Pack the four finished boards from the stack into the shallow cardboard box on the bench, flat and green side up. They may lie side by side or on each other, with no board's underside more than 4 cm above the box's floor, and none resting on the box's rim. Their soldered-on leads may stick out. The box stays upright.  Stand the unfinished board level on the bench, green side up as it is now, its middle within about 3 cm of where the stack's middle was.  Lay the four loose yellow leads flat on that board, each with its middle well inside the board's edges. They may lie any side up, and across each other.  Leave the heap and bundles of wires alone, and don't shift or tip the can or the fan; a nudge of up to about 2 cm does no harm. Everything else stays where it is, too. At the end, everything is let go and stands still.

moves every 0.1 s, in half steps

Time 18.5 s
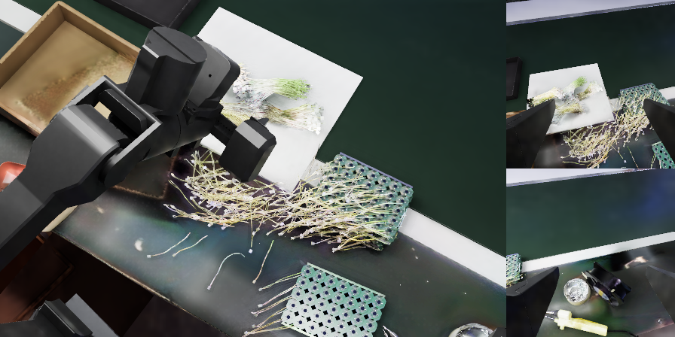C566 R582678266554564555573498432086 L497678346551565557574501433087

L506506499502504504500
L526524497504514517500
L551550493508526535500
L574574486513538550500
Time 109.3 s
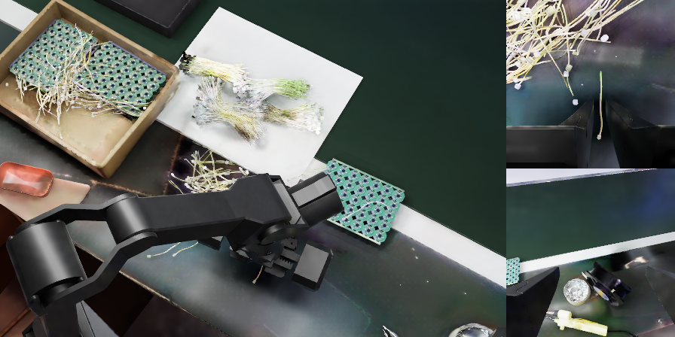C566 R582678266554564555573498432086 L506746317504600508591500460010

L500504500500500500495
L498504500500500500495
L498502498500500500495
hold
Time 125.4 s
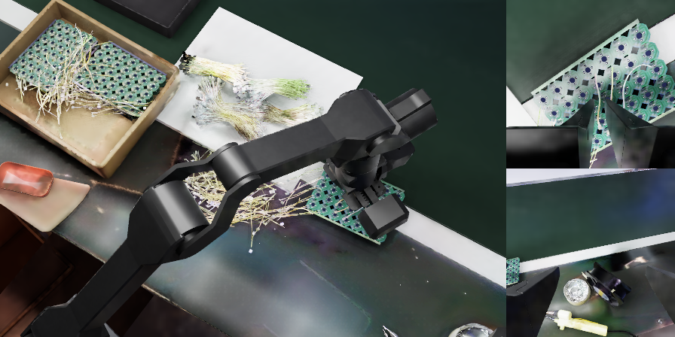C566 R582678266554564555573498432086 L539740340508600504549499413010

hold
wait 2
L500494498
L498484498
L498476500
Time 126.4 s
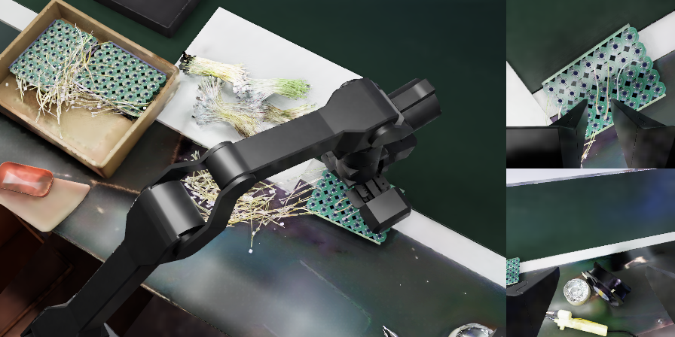C566 R582678266554564555573498432086 L538733339508600503550499413021

L500492500
hold
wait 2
L496500500
L485496504
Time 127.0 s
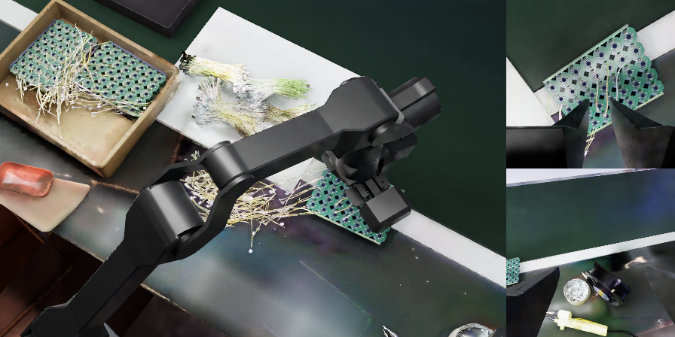C566 R582678266554564555573498432086 L538732339508600503550499413019

L471492507
L455488507
L441486508500498500500
L431486507500496500500
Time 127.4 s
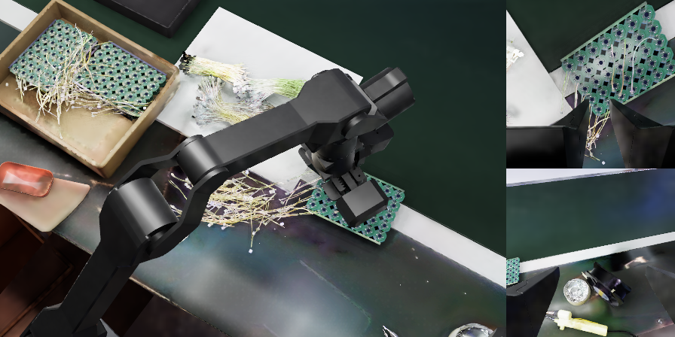C566 R582678266554564555573498432086 L528730341508600504551499414019

L421486502500496500500
L410490496500496500500
L402494492500496500500
L397500485500496500500
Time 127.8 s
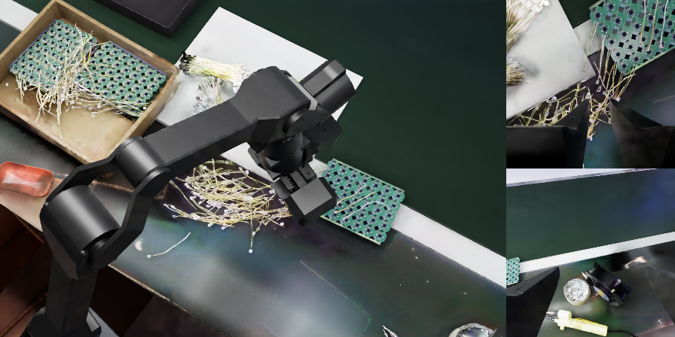C566 R582678266554564555573498432086 L510728340507600504554500416019

L396506477500494500500
L397512469
L399516465500496500500
L404522460500496500500
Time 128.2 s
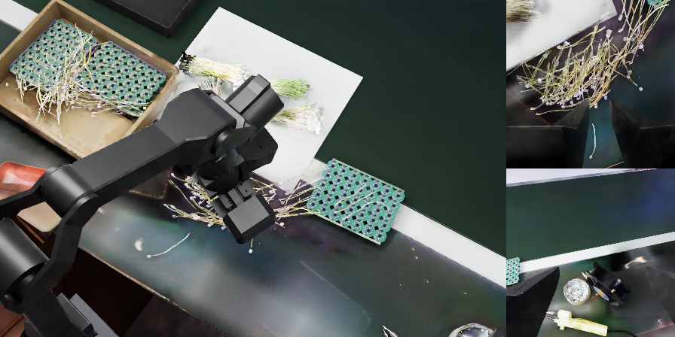C566 R582678266554564555573498432086 L489730333507600504557499418019

L412528456
L420532455500496500500
L430532458
L442530462500496500500
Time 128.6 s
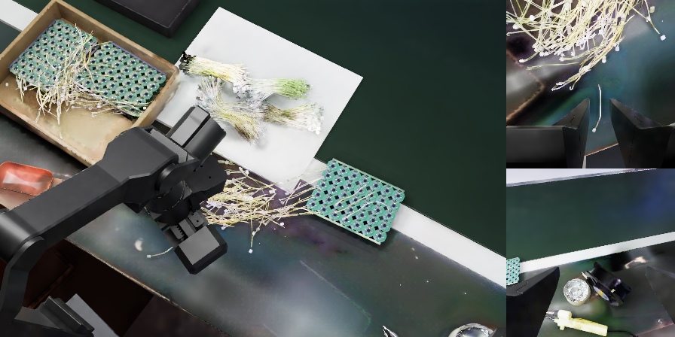C566 R582678266554564555573498432086 L474736325507600505559499419019

L455524469
L468518476
L483510486
L495504493
